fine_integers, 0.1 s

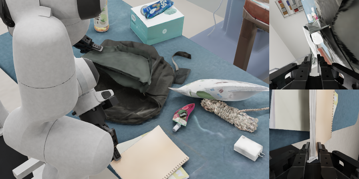R 198 -194 66, -3 -73 -68, 1 -68 73, 15. L 443 182 135, 43 -89 -16, 28 30 -91, 11. Camera -249 -767 999, 50 54 -68, 73 -68 0
19823,-19390,6570,23221,18,-356,1545,44340,18191,13470,-641,20552,-15944,1093

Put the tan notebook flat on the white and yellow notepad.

20568,-18313,4566,23353,201,-629,0,44338,18183,13468,-636,20555,-15946,0
